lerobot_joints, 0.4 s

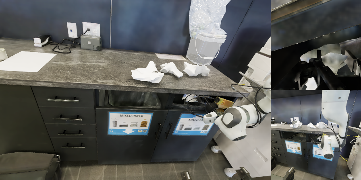R joints -38 68 11 -96 137 105 21, 724 -208 -114, 99 13 6, 15 -94 -31, 48. Camera 28 382 368, 82 -15 -55, -10 -99 13
{"j1.pos": -38.0, "j2.pos": 67.9, "j3.pos": 10.9, "j4.pos": -95.6, "j5.pos": 136.6, "j6.pos": 105.0, "j7.pos": 21.3, "grip.pos": 54}

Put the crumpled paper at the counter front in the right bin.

{"j1.pos": -37.6, "j2.pos": 69.3, "j3.pos": 11.3, "j4.pos": -92.5, "j5.pos": 137.8, "j6.pos": 106.2, "j7.pos": 21.7, "grip.pos": 10}
